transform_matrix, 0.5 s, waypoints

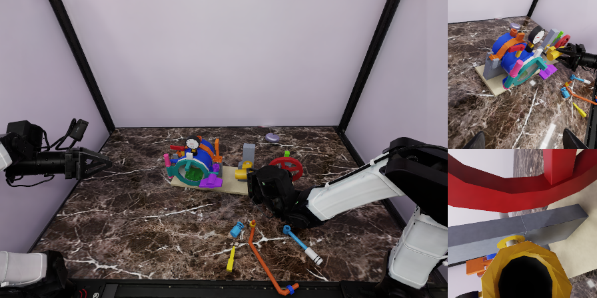R 317 -90 108, 88 32 -34, -32 -10 -94, 34. L 264 323 220, 43 -82 -38, -72 -56 41, 71. Camera -173 -25 634, 76 3 -65, 2 -100 -2
right matrix: 0.338 -0.322 0.884 0.317 -0.941 -0.096 0.324 -0.090 -0.020 -0.942 -0.336 0.108; gripper: 0.034
left matrix: 0.551 -0.718 0.425 0.264 -0.095 -0.560 -0.823 0.323 0.829 0.413 -0.377 0.220; gripper: 0.071

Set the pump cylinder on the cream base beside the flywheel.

right matrix: 0.318 -0.324 0.891 0.335 -0.948 -0.108 0.299 -0.093 0.000 -0.940 -0.341 0.110; gripper: 0.000
left matrix: 0.552 -0.717 0.425 0.264 -0.094 -0.560 -0.823 0.323 0.828 0.415 -0.377 0.220; gripper: 0.070
